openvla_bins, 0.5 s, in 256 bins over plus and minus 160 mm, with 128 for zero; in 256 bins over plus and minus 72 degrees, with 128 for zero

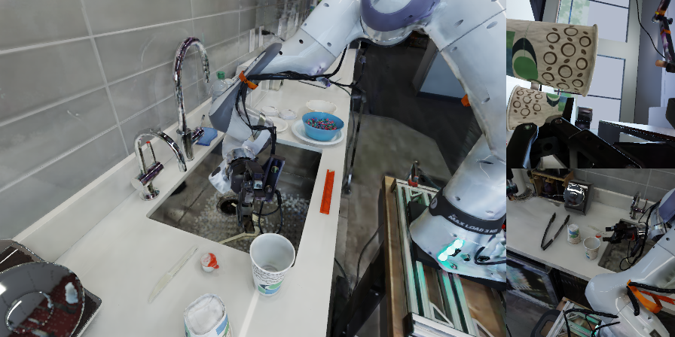R 4 99 497, 19 54 -82, 22 -84 -50, 89. Camera 692, 6 -79 -61

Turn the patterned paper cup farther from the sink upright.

128 128 128 147 183 44 255
